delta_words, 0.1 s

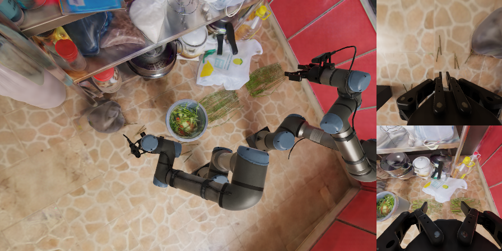R 740 822 366, -25 86 45, 88 1 47, 88. L 44 1218 -1, 1 100 0, -52 0 85, 14. Camera 1404, 24 97 9, 97 -24 0

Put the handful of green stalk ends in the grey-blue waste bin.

L left 35 down 63 near 26 ccw 2 close 1
